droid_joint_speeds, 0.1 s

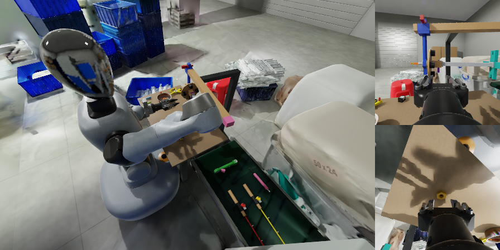R joints -124 -70 67 136 -42 -9 -38, 341 -11 446, 41 29 -87, -58 82 0, 52. L joints 100 -39 -14 -138 -26 -7 -37, 420 190 585, 99 -14 2, -14 -99 -1, 40. Camera 75 -585 1304, 32 57 -76, 87 -49 0

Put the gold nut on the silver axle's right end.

[-0.20, -0.07, -0.12, -0.13, -0.25, -0.07, 0.07, 0.47, 0.00, 0.00, 0.00, 0.00, 0.00, 0.00, 0.00, 0.60]
